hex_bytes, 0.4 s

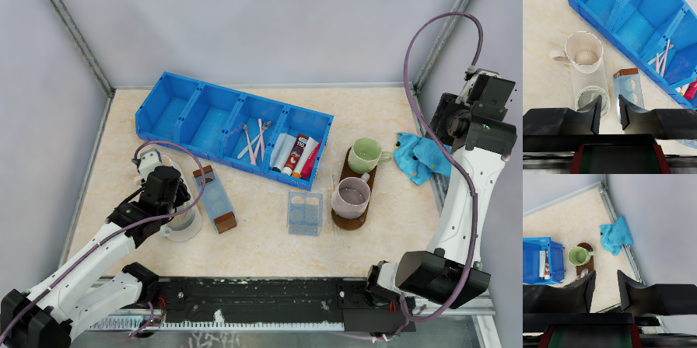R 408 649 467, 27 68 68, 92 1 -38, 45. L -254 825 419, -10 59 80, 92 -24 30, 34. Camera 964, -2 87 49, 100 3 0

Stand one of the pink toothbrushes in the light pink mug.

80080080080080080078D8D4A0B8D375974B941965
